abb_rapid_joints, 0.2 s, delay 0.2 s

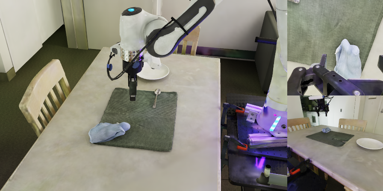R joints 2 17 12 -113 -6 130 2, 593 139 197, 2 -3 -100, -25 97 -3, 88. Camera 349 1113 892, 16 -80 -57, -98 -21 1
MoveAbsJ [2.3,17.4,11.9,-112.9,-6.3,130.3,1.7], vmax, fine, tool0;
g_MoveTo 88.2;

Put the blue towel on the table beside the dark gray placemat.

MoveAbsJ [3.8,29.0,12.1,-101.1,-8.2,129.6,-1.6], vmax, fine, tool0;
